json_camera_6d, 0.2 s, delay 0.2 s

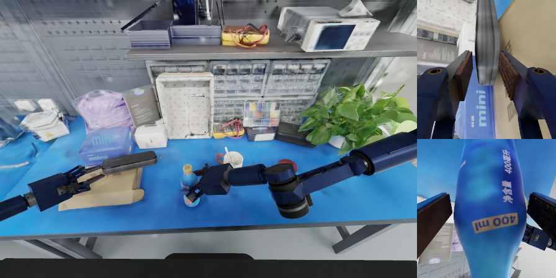R -69 153 596, -69 25 68, -43 62 -66, 74. L -416 125 643, 53 -27 81, 3 96 29, 29. Base. Camera 644, 0 -73 -68
{"right": {"position": [-0.069, 0.153, 0.596], "rotation": [0.584, 0.746, 0.320, -0.430, 0.618, -0.658], "gripper": 0.074}, "left": {"position": [-0.416, 0.125, 0.643], "rotation": [0.850, 0.125, -0.511, 0.035, 0.956, 0.291], "gripper": 0.029}, "base": [0.000, 0.000, 0.000]}

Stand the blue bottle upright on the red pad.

{"right": {"position": [-0.074, 0.155, 0.600], "rotation": [0.585, 0.745, 0.320, -0.429, 0.619, -0.657], "gripper": 0.033}, "left": {"position": [-0.414, 0.132, 0.644], "rotation": [0.856, 0.153, -0.493, 0.029, 0.939, 0.342], "gripper": 0.000}, "base": [0.000, 0.000, 0.001]}
